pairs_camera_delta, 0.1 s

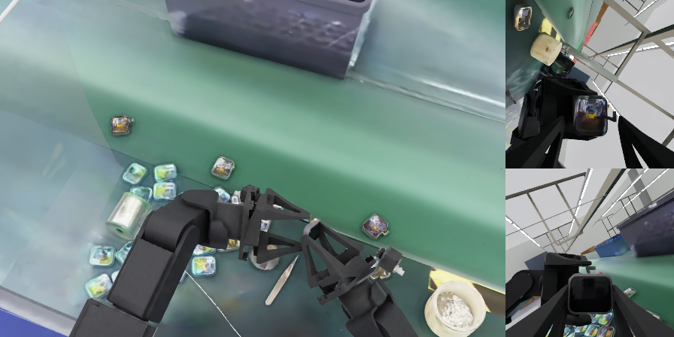R 97 106 955, -59 -80 10, 58 -33 75, 42. L 74 98 956, 99 13 -5, 9 -88 -46, 56. Camera 1054, 0 -50 -87

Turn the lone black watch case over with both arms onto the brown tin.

R: position x=-7 y=+7 z=+6 rotation rx=-3.0 ry=+5.8 rz=-6.6 grip=-11 | L: position x=-47 y=-24 z=+14 rotation rx=+0.1 ry=-3.8 rz=-6.4 grip=+1
